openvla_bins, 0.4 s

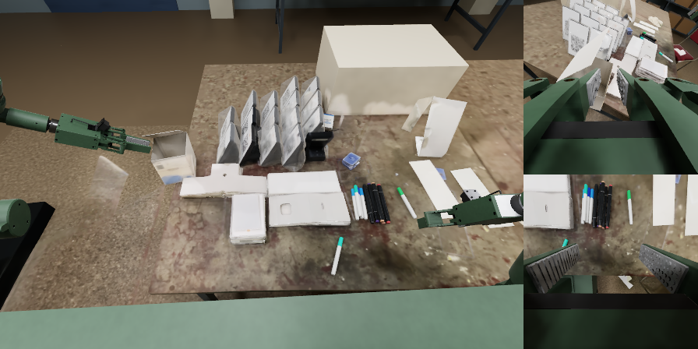R 438 121 619, 2 33 94, 100 -4 0, 85. L -369 -90 784, 78 16 60, 41 60 -69, 26. Base. Head -2 54. Camera 790, -1 -59 -81

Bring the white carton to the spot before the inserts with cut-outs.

128 128 128 128 128 128 255 133 136 138 149 130 153 76 128 128 128 128 128
